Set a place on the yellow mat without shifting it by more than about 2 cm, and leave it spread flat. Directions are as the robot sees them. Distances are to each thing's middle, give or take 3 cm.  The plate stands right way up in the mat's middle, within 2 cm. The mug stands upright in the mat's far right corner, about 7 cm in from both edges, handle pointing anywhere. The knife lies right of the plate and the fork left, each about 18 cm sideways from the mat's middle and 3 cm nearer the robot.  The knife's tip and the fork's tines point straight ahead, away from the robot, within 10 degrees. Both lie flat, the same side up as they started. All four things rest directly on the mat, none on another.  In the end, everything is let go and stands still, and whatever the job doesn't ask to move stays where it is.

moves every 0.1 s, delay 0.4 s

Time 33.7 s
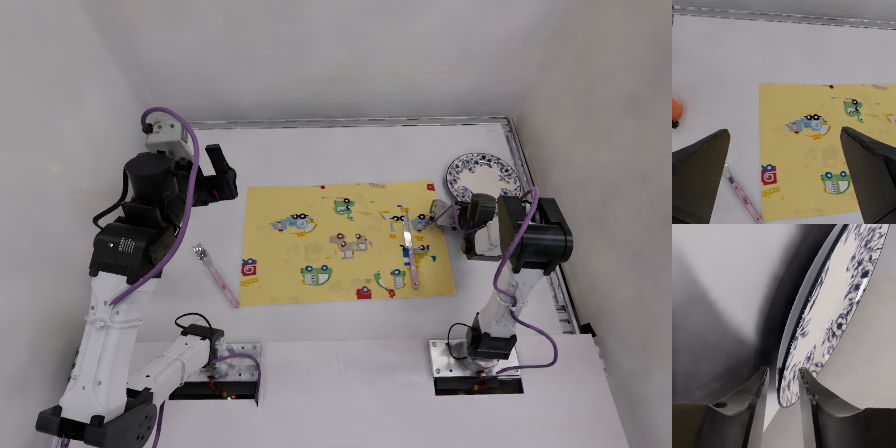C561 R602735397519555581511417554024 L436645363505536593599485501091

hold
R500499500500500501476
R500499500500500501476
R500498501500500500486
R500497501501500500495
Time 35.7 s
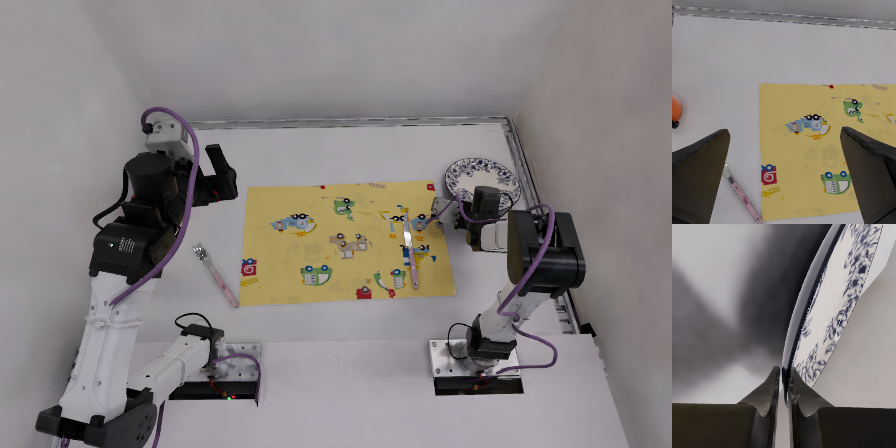C561 R601731393516564575514423563006 L436645363505536593599485501091

R504472516512500497495
R504475515511501497495
R504479514509501497495
R503484511508501498495
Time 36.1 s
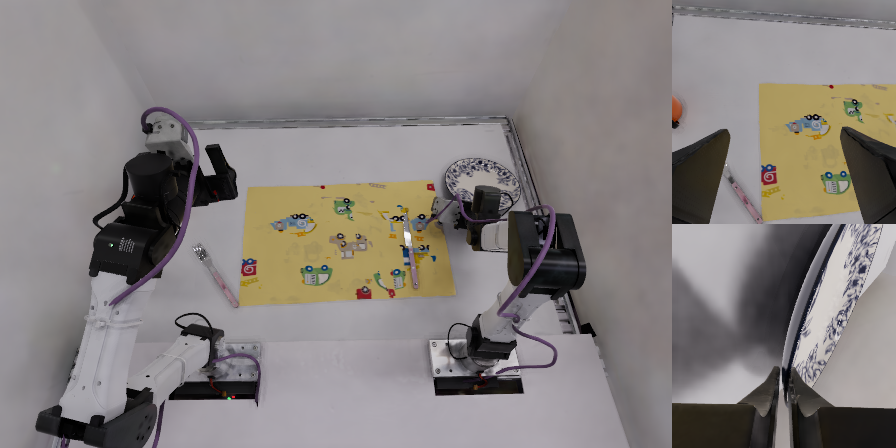C561 R601730393516564575514424563006 L436645363505536593599485501091

R503489507505501498495
R502494503503500498495
R502499500
hold
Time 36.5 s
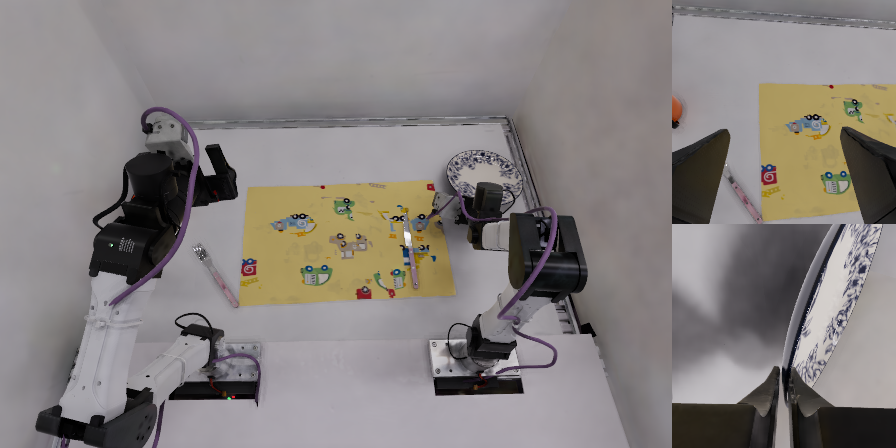C561 R601726396517560578513420558006 L436645363505536593599485501091

R500502498
R500503498
R500503498
R500504498
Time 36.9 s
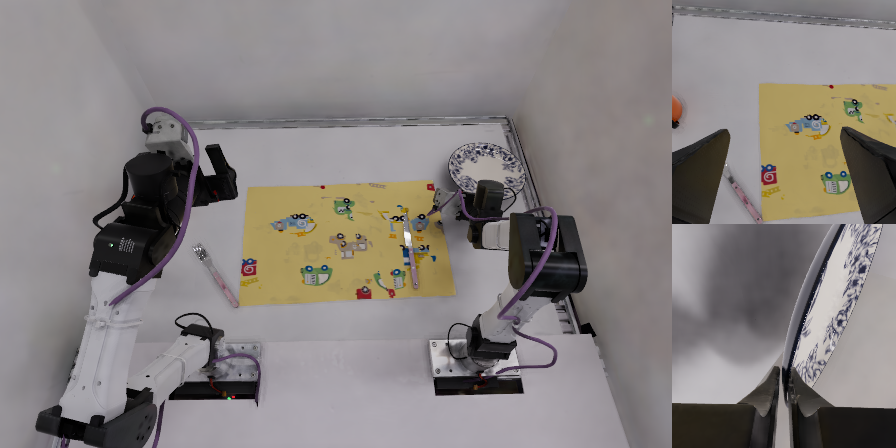C561 R602723398518556581512417555006 L436645363505536593599485501091

R500504498
R500503498
R499503498
R499503498
R499503498
R491501494499497501495
R482499490499495501495
R464496482499489501495
R449495474498484500495
R430495468497477500495
R421498465496474500495
R419503462495473501495
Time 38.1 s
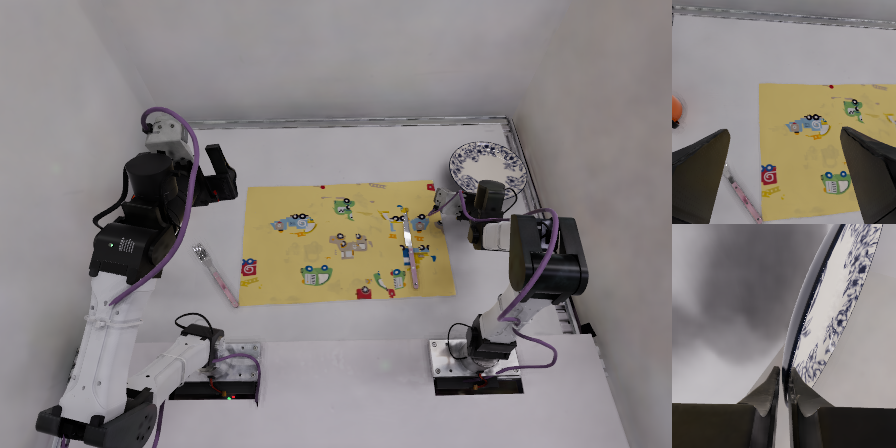C561 R602721397518555582511416554006 L436645363505536593599485501091

R420509460494473500495
R421515457493473500495
R423518456493474499495
R425520455493475498495
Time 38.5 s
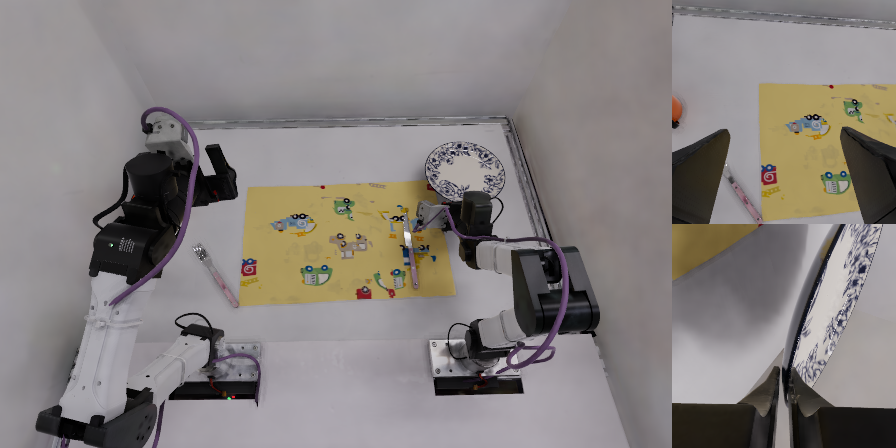C561 R583715390502552586500414552006 L436645363505536593599485501091

R428519456493476498495
R431522458494478498495
R434526459495479498495
R437531460495480498495
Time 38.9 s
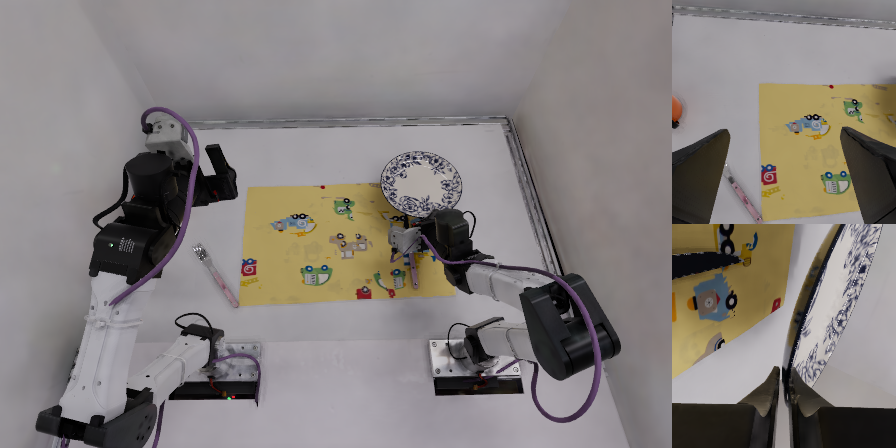C561 R557714379476551582485414549006 L436645363505536593599485501091

R438535462496480498495
R454539471496486499495
R468538481498491501495
R485532491499497502495
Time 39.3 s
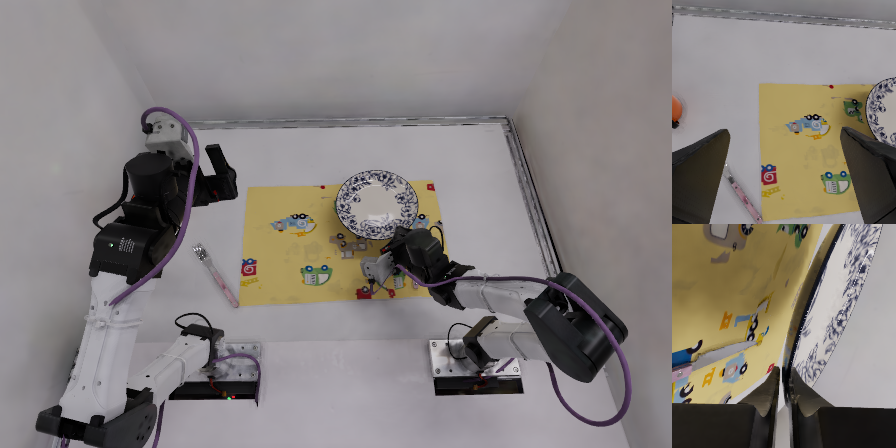C561 R533716367455553572470415544006 L436645363505536593599485501091

R494526496
R498518498501501503495
R497514498501501504495
R498510497500501503495
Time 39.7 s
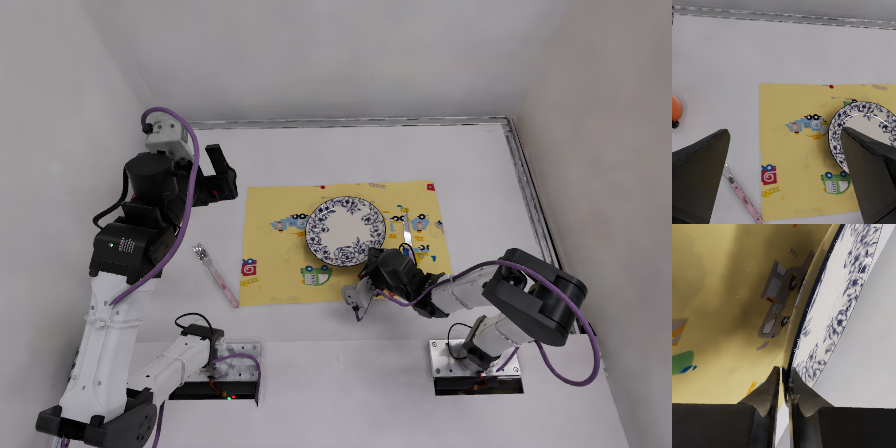C561 R518727358445558560459419541006 L436645363505536593599485501091

R500509495
R502508494
R502509494
R503511493
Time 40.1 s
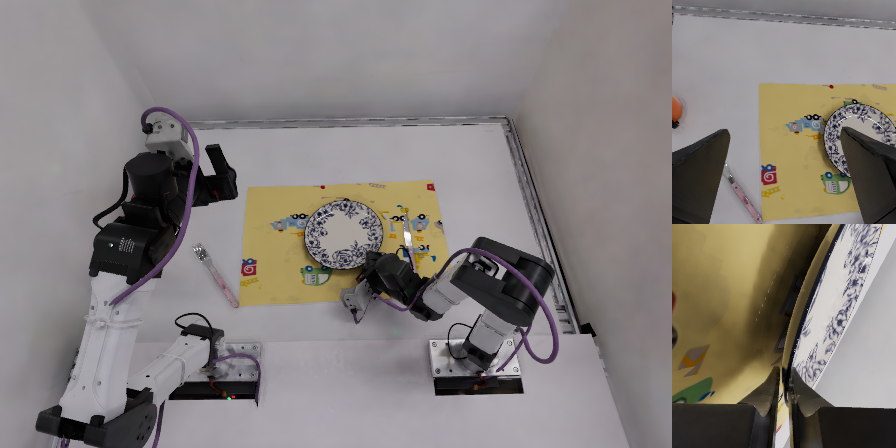C561 R517732359444556561460417540006 L436645363505536593599485501091

R504512493497501499495
R504512493497501498495
R503509494
R501504497
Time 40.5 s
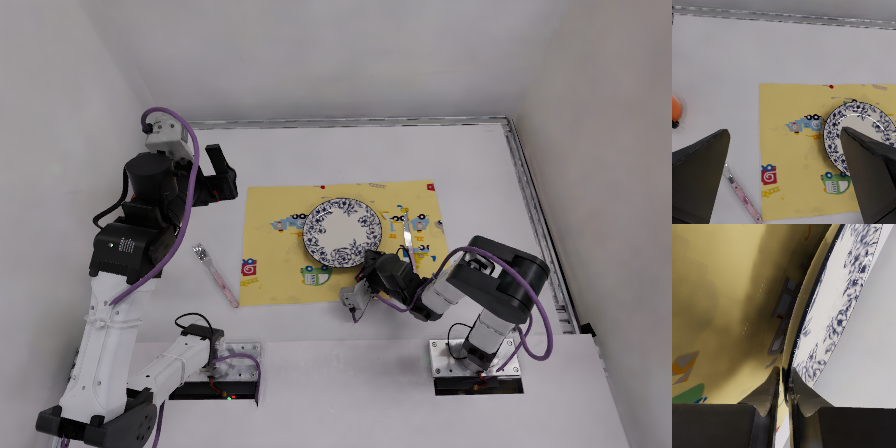C561 R516731359443554562462416539006 L436645363505536593599485501091

R501503498
R502503499
R502502499
R502502499
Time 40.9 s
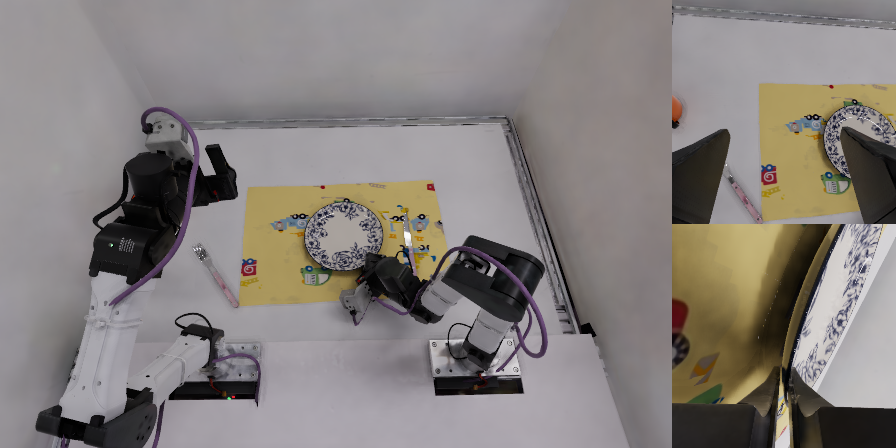C561 R517733358444555561462417541006 L436645363505536593599485501091

R502502499
R501502499
R501502499
R501502499
R501502499
R501502500
R501505500 L498509498497498500493
R501508500 L496518495494497499493
R501510499 L491537491487493498480
R502511499 L487556486481490497484
R502510498499499499518 L482572481475486497473
R503509497499499498518 L478580477473483496483
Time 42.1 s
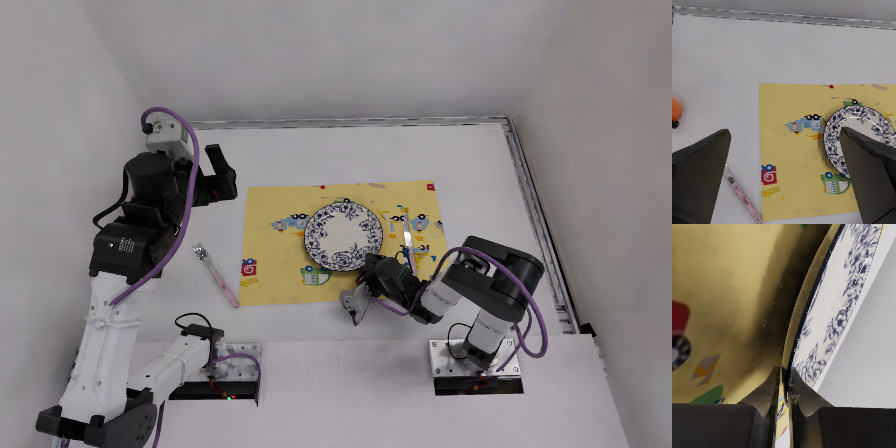C561 R517734358444555562462417541006 L436645363505537593599485501087

R508505492498499498516 L476583475471481496477
R513504486497499496500 L476584474471480495488
R519500479496499496500 L477583474471480495484
R521495475496498496500 L477583474471480495492
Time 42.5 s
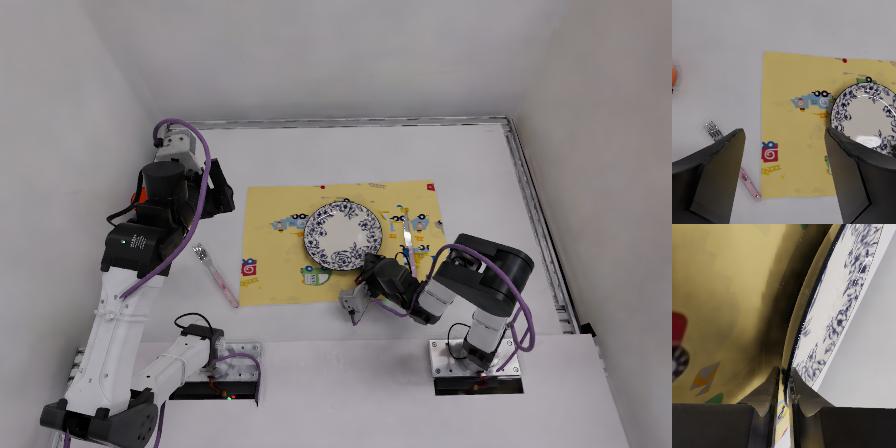C561 R516734359443553563464415539014 L434660361500552585598484510060

R519488478495498495500 L478583474471480496491
R516483483494499494500 L480582474471480495500
R517480486491501493500 L483574476475482496500
R520484485488502490500 L485564480479483496500
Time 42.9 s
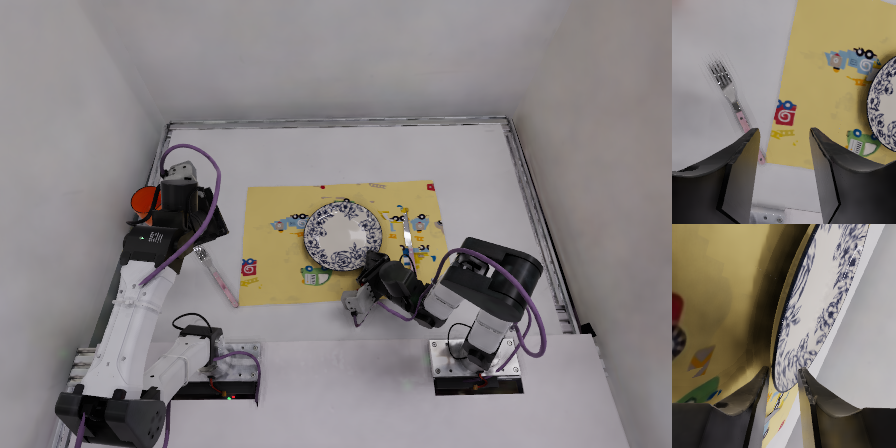C561 R519730357442550564466414537023 L428685354489574567594485531039

R530491488480512495527 L489545488487487497500
R540499490474521501527 L492533493491489497500
R550509492468528506540 L496518497496493498500
R556513493465533510522 L498509498498495499500
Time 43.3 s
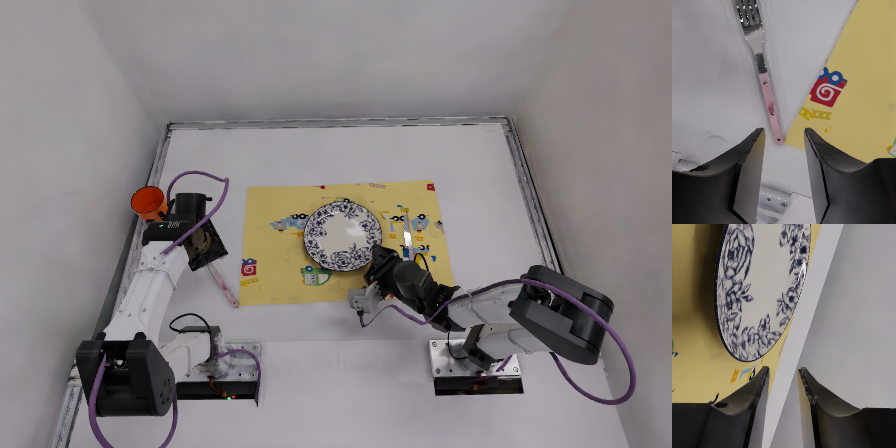C561 R520714355439541567474409532023 L421711346483592536586496551033

R559510495465536514529 L500504497499497499500
R558506494466537517516 L500504496
R556504493468536519517 L500504495
R554503492469536521508 L500504494
